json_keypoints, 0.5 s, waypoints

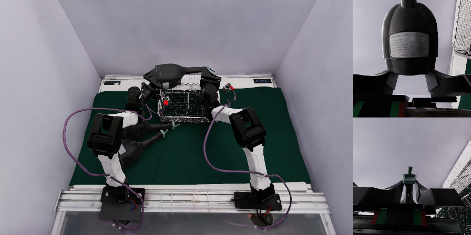R 594 -74 220, 98 -18 12, 12 0 -99, 35. L 538 187 235, 84 -53 3, 10 9 -99, 73. Camera -172 13 964, 54 6 -84, 5 -100 -4
{"right": {"points": [477.1, -52.3, 205.4, 591.0, -73.5, 246.9, 597.6, -73.6, 192.5]}, "left": {"points": [436.4, 251.3, 230.5, 542.4, 191.6, 188.4, 533.0, 182.7, 280.8]}}

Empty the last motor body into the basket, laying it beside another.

{"right": {"points": [479.8, -52.0, 241.8, 588.0, -76.1, 288.8, 594.6, -74.9, 269.9]}, "left": {"points": [434.4, 248.3, 266.6, 538.7, 183.5, 264.1, 522.9, 177.1, 313.2]}}
